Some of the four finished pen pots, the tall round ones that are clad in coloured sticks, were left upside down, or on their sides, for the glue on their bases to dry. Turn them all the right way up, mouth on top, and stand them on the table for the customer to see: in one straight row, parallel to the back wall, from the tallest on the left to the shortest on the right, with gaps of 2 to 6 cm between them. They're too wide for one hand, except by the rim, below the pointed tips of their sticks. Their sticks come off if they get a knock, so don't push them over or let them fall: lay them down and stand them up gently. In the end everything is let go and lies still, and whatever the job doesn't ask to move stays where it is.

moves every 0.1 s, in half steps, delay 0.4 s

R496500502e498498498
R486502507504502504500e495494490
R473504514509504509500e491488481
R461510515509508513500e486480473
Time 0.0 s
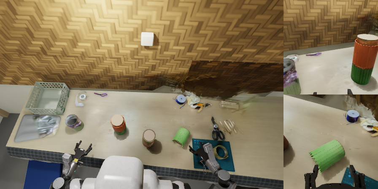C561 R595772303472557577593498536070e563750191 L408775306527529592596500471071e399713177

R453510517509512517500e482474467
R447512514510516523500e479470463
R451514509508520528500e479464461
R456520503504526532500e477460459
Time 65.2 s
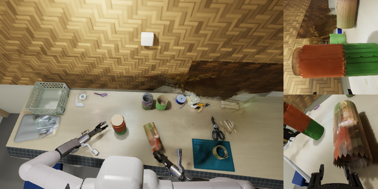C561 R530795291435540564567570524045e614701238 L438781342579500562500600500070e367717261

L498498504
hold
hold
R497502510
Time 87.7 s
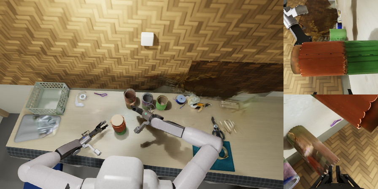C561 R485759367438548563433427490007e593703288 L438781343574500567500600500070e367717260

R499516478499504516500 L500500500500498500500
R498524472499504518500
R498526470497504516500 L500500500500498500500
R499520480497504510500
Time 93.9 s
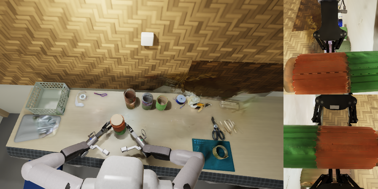C561 R472782343436500577500400499006e582743274 L448781343568500573499600500070e368719261

R485498491 L519500491
R485498491 L519500491
R485498491 L519500491
R485498491 L519500491
R485498491 L519500491
R485476491 L519478491
R485452491 L521454491
R483438493488496505500 L518440495488504497500
R482438497476496506500 L516442499476504496500
R478450499470496506500 L512454501472504496500
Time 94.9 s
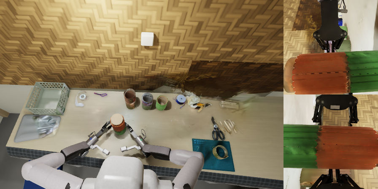C561 R472782344437501578499400500005e583743275 L448781344568501574498600500070e367718260

R478466501466496506500 L512468503468504496500
R476476502466496504500 L510480505466504496500
R474478504468496504500 L510480505468506496500
R474482504466496506500 L509486507468506496500
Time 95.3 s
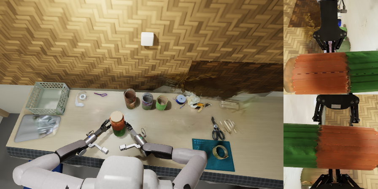C561 R471775344437512577499401514006e586739276 L447774344567512573498599486070e364711255

R472486506466496506500 L509490509468504496500
R470490508468496506500 L507494512466504498500
R470494508468496506500 L505496512466504498500
R470498508468496506500 L505500512468504498500
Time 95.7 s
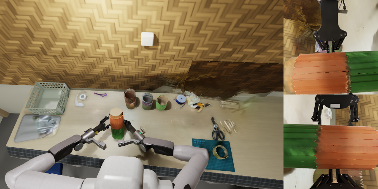C561 R469775346438535570501411545006e586735279 L445774346567534566498590456070e362705252

R473502510468496504500 L507506514470504496500
R476494508480496503500 L513500509484504497500
R478496507484496505500e481508509 L513500509484504497500
R476508504476496506500e477512510 L511512507474504498500
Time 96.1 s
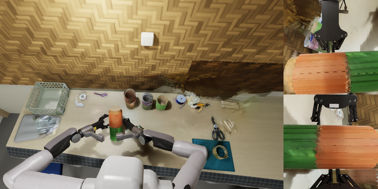C561 R467778348437549560502424564006e584734282 L443776348567550556498576435070e362703252

R476504504478498505500 L513508509480506497500
R476504506480498503500 L513510509482504497500
R476508504478498503500 L511514507478504497500
R476508506478498505500 L511514509478504497500
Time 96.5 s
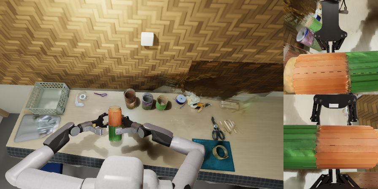C561 R465781350436559550502437578006e581734285 L441780350567559546498562422070e363704256

R476508506478496505500 L513514509480504497500
R478510505478496503500 L513516509480504497500
R476510506480498503500 L513518509478502497500
R478500505488498505500 L515510507486502497500
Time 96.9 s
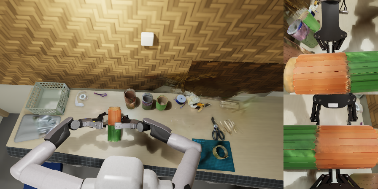C561 R463786351436567539503452588006e577734287 L440784351566566535498548412070e365707261

R480502501488496505500 L514510505488504497500
R480506499484496505500 L514516503484504497500
R480508501484498503500 L514516505484504497500
R480506503484498503500 L514514505484504497500
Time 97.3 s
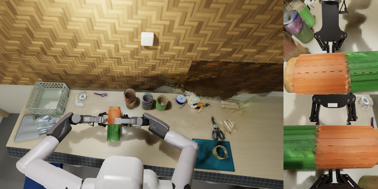C561 R462791352436572528504467594006e572735290 L438789353566571524498533406070e368709268

R480498501490498505500 L516508503490502499500
R482498501494498504500 L516508503492502499500
R480500497492496505500 L516510499490504497500
R480500499490498505500 L516510501490504497500
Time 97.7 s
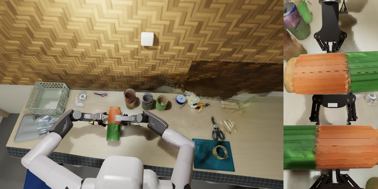C561 R461796353436574517504480598006e568735292 L437793353567573514498520402070e371711273

R482498499490498505500 L516508501492504497500
R482498499492496505500 L518508499492504497500
R482496499494496504500 L518508499494502498500
R482496499494498502500 L518508499494502498500
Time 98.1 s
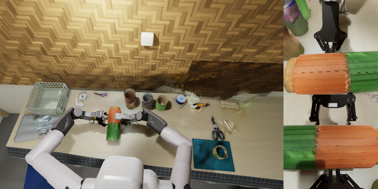C561 R461798353435575514504486599006e565735293 L437796354566574510498514401070e373713276

R482494497494498502500 L516506499494504496500
R482494497 L518504497494504496500
R484494497498498504500 L518504497496504496500
R484496495496496504500 L518506497496504496500
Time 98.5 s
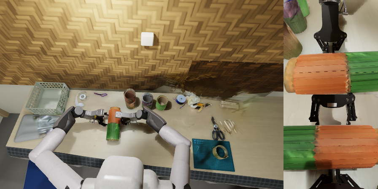C561 R461801354435575508504493600006e562735295 L437798355566575505499508400070e375714279

R484496495496496504500 L518508495
R484496497 L518506497496504498500
R484496497498498504500 L518506497
R484496495 L518506497496502498500
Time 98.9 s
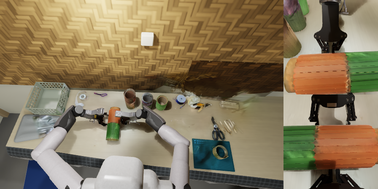C561 R460802354435576506504495600006e560735295 L436799355566575503498505400070e377715281

R484496495496498504500 L518506495496502496500
R484498495 L518506495496504496500
R484496495 L518504497
R484494495 L520502497
